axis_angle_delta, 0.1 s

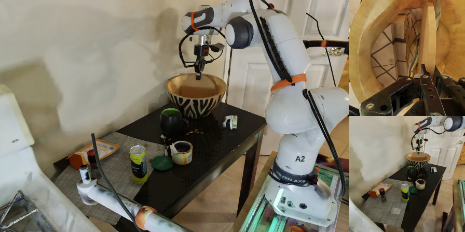R 587 -429 177, -3 17 -98, -21 96 18, 8. Camera -83 789 778, 48 -71 -52, -83 -56 -1

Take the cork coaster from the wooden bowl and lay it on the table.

position: -0.8 0.5 0.4; rotation: 0.17 0.06 -0.98 0.5; gripper: 0.0
